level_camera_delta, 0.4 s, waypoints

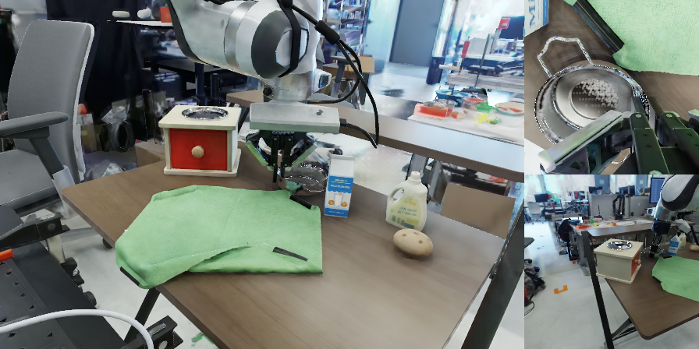R 44 287 638, -1 99 17, -100 0 -3, 10. Camera 311, 2 41 91, 100 -4 0

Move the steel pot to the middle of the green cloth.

R497486500501501500490
